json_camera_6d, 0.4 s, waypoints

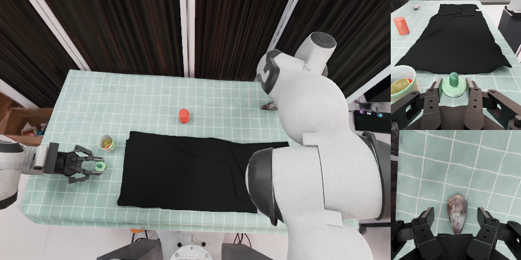R 343 -124 917, 0 36 93, 18 92 -36, 66. L -347 130 811, 86 17 48, 1 93 -36, 35. Camera 864, 1 -36 -93
{"right": {"position": [0.343, -0.124, 0.917], "rotation": [0.983, -0.168, 0.068, 0.181, 0.916, -0.357], "gripper": 0.066}, "left": {"position": [-0.347, 0.130, 0.811], "rotation": [0.511, -0.318, -0.799, 0.014, 0.932, -0.362], "gripper": 0.035}}

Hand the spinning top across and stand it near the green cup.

{"right": {"position": [0.342, -0.114, 0.936], "rotation": [0.983, -0.169, 0.071, 0.183, 0.917, -0.355], "gripper": 0.066}, "left": {"position": [-0.347, 0.139, 0.833], "rotation": [0.510, -0.320, -0.799, 0.017, 0.932, -0.362], "gripper": 0.000}}
